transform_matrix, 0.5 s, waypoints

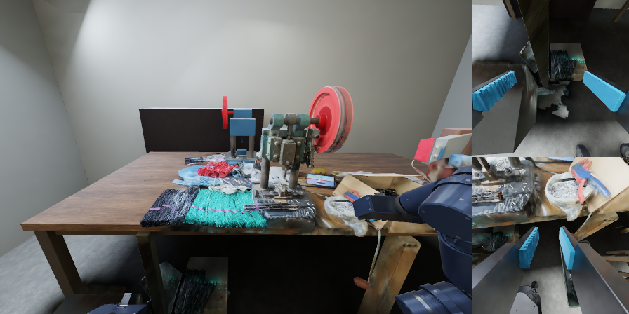R 567 -423 119, 66 -10 -74, -15 -99 0, 27. L 568 398 -310, 72 -2 -69, -1 -100 3, 92. Base. Camera 133 -1 463, 95 0 -31, 1 -100 1
right matrix: 0.732 -0.149 0.665 0.567 -0.109 -0.989 -0.102 -0.423 0.673 0.002 -0.740 0.119; gripper: 0.027
left matrix: 0.695 -0.009 0.719 0.568 0.012 -1.000 -0.024 0.398 0.719 0.026 -0.694 -0.310; gripper: 0.092
base: 0.000 0.000 0.000

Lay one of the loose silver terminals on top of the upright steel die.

right matrix: 0.732 -0.149 0.665 0.567 -0.108 -0.989 -0.102 -0.423 0.673 0.003 -0.740 0.119; gripper: 0.026
left matrix: 0.695 -0.008 0.719 0.568 0.013 -1.000 -0.023 0.398 0.719 0.025 -0.694 -0.311
base: 0.015 -0.003 0.049
